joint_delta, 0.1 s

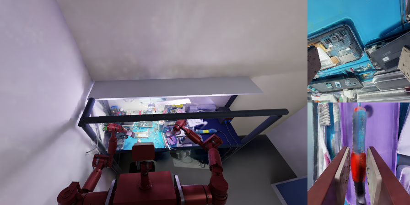R joints 7 68 36 -87 51 100 37, 506 -241 60, 25 4 -97, 20 -98 1, 13. L joints -7 97 98 68 -10 -111 9, 541 163 76, 32 -15 -94, 42 91 0, 74. Camera -62 -35 1186, 68 -4 -73, -6 -100 0

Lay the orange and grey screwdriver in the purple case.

R492477500506510476455487
